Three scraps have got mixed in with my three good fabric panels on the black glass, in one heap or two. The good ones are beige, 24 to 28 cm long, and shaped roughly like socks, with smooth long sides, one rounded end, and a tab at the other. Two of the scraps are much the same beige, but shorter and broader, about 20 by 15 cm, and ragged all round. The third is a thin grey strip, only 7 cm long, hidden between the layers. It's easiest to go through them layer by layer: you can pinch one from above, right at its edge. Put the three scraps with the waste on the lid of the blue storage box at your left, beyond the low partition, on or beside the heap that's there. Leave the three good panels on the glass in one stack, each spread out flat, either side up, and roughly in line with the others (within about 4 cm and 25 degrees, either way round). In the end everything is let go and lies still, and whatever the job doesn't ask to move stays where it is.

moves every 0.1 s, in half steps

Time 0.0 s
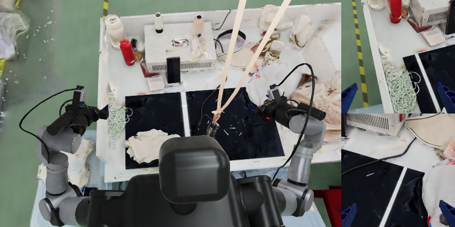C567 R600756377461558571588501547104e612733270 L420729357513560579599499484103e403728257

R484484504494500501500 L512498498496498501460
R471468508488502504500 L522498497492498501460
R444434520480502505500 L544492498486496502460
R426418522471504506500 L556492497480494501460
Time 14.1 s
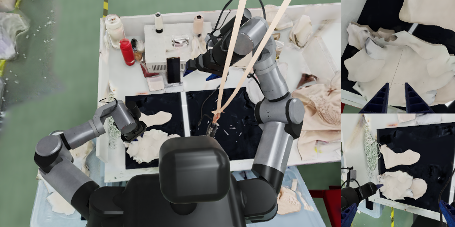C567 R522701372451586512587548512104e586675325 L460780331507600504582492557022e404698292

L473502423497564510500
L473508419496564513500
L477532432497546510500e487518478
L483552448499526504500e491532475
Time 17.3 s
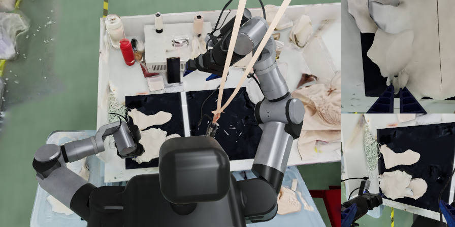C567 R522701372451586512587548512104e586675325 L454795314501600500598499519009e400703285

L500498500500500500492
L500498500500500500493
L500498500500500500493
L500488500
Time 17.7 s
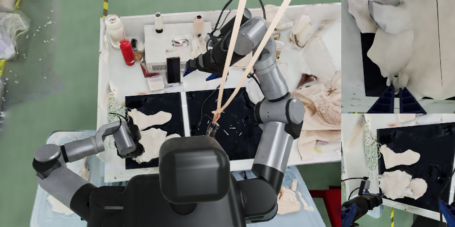C567 R522701372451586512587548512104e586675325 L454795314501600500598499519008e400703285

L500478500
L500476502
L500476500
L500486500
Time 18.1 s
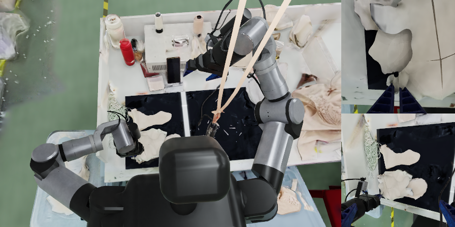C567 R522701372451586512587548512104e586675325 L454790314501600500598499519008e400701285

L500494500
hold
hold
L508476501502500500493
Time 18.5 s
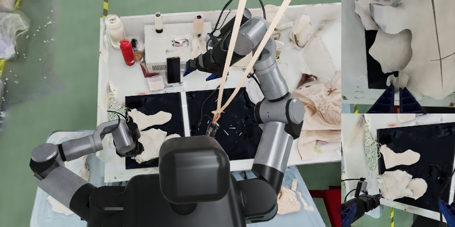C567 R522701372451586512587548512104e586675325 L454789314501600500598499519008e400700286

L516454502
L533414508508502499493
L542384511510502499493
L536366515512504498493
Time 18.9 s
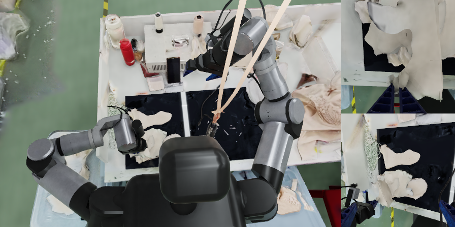C567 R522701372451586512587548512104e586675325 L460771314501600504598498519008e400692288

L520362515512506498493
L488364516508512501493
L460368516506516503493e482428474
L434376517504516503493
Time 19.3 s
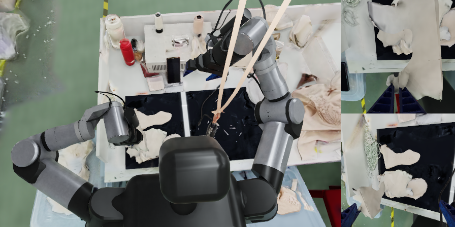C567 R522701372451586512587548512104e586675325 L456743316501600507600499509008e398678286

L422382517504518503493
L414388518503516504493
L413392516503518504493
L400410522501518504493e489452445
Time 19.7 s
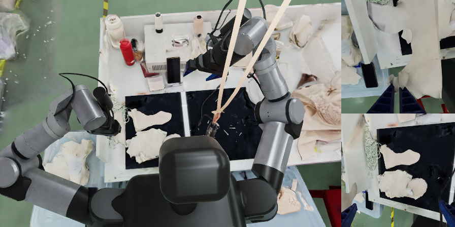C567 R522701372451586512587548512104e586675325 L438721319499600508600502493008e394668275

L387426527501520504493e491460449
L373456529499520504493
L367480534499520504493
L363504533497520504493
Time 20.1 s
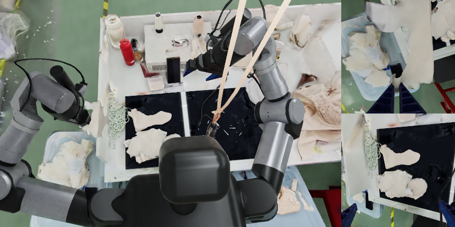C567 R522701372451586512587548512104e586675325 L412713326497600508596505474008e392663267

L365514530497518504493
L382552520498512502494
L401588511498508502494
L427620494496504503494
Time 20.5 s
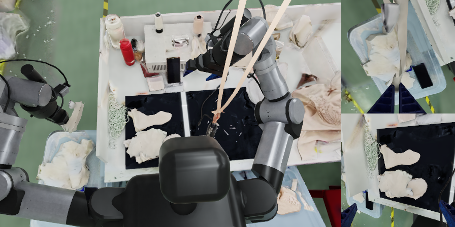C567 R522701372451586512587548512104e586675325 L390725330495600509593507464007e391665264

L450634487
L461640479
L463638479
L461630479496500503494
